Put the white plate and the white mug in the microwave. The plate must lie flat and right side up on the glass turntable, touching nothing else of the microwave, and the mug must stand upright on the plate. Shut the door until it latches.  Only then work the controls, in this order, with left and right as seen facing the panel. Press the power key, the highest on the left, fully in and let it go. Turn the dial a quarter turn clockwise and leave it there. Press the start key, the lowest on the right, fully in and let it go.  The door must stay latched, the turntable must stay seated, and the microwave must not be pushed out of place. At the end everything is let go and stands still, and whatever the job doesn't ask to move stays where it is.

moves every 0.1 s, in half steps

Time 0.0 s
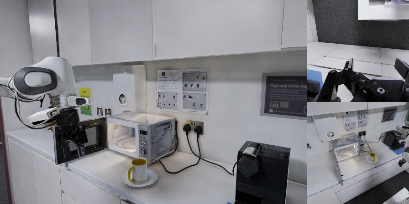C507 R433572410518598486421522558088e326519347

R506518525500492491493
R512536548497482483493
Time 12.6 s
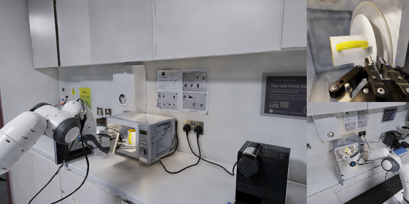C507 R448620586562538569475593472015e402545440

R447466439
R426454409
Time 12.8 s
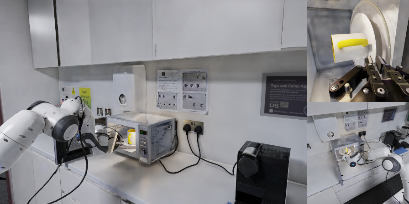C507 R445618585561538570474592472015e400541439

R410448382
R395452352500508496500e412356409
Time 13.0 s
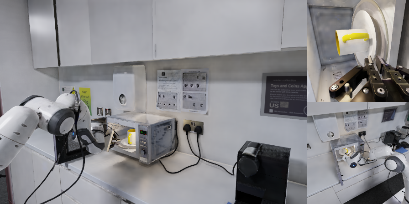C507 R438614580560538571474592472015e397534435

R386460330499510493500e393356398
R382466315499514493500
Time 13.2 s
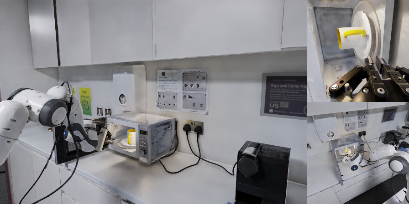C507 R432611574560538571474592473015e393528431

R379466307502514492500
R383466309502514492500
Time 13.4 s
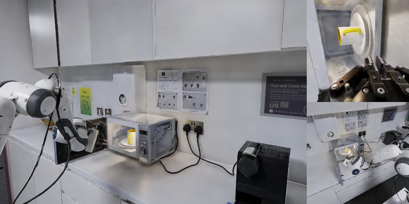C507 R420608562561538569472592473015e383518423

R388466311503514490500
R409468333503514488500
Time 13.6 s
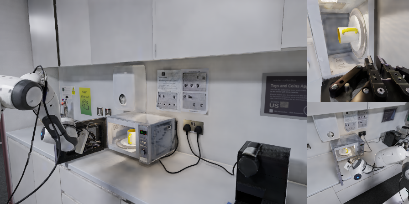C507 R411606552563538568472592474015e375512416

R430472354503512488500
R462480393503510490500
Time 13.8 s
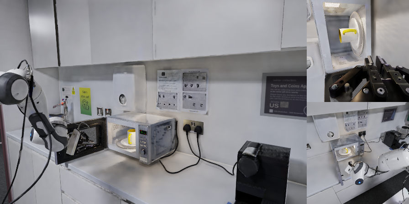C507 R405604544564537567473593475015e368508410

R487488425503508490500
R504496451502506492500
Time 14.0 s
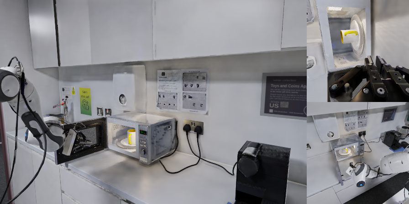C507 R403602540565536567474593475015e364506407

R506504465501506494500
R507508472500504496500
